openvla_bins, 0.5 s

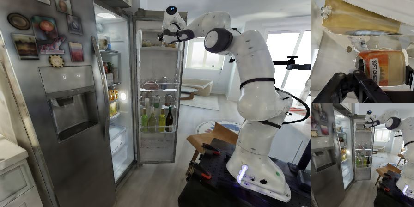R 89 -570 1132, -3 6 100, -97 25 -5, 57. Camera 1344, 2 -95 -31

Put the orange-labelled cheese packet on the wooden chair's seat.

128 128 127 128 128 128 164
